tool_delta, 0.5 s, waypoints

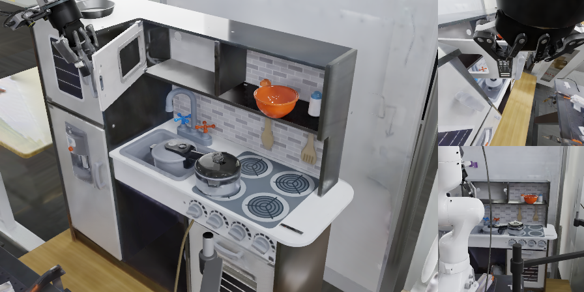R -314 468 1142, 36 93 -12, -29 -1 -96, 46. Camera 778, 0 52 86, 100 0 0

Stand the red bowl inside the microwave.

R563506443514498464500
